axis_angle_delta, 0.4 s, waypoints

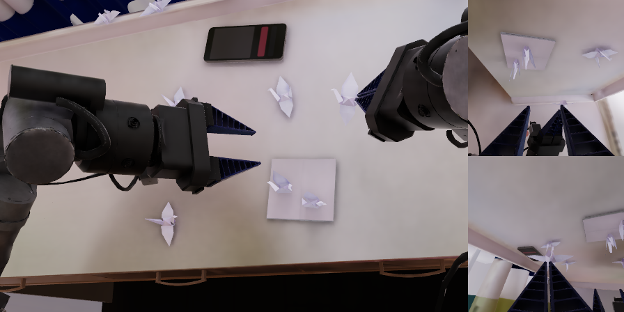R 436 -209 121, 37 43 -82, -86 49 -13, 5. L 379 -51 133, 11 -63 -77, 99 12 4, 45. Camera 139 -222 726, 35 29 -89, -1 -95 -31

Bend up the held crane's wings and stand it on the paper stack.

right position: -1.4 6.0 3.4; rotation: 0.39 -0.34 0.86 13.4; gripper: 0.3
left position: 3.8 -1.3 1.3; rotation: -0.83 -0.35 -0.43 15.3; gripper: 4.6
